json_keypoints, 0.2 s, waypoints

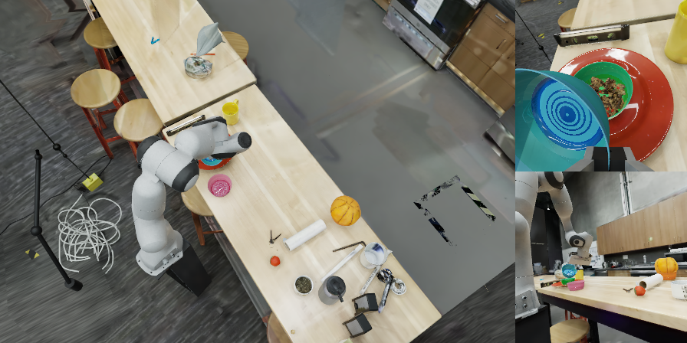R 489 81 138, 1 51 -86, 94 -29 -17, 1. Camera -101 -624 1684, 35 29 -89, 64 -77 0
{"arm": {"points": [488.1, 19.0, 240.9, 478.9, 83.8, 139.8, 498.8, 77.8, 136.3]}}

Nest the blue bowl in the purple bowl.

{"arm": {"points": [482.8, 14.4, 246.4, 465.2, 63.3, 137.7, 483.9, 57.2, 133.8]}}
